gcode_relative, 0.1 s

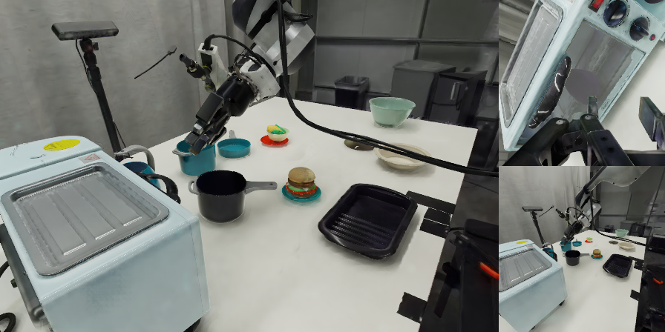R 703 94 195, 15 85 -50, 39 -52 -76, 42. Camera 294 502 435, 50 -74 -46, -84 -55 -3

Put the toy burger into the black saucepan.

G91 G1 X-7.9 Y-13.7 Z-1.2 A-2.6 B-3.8 C7.1 S82.4
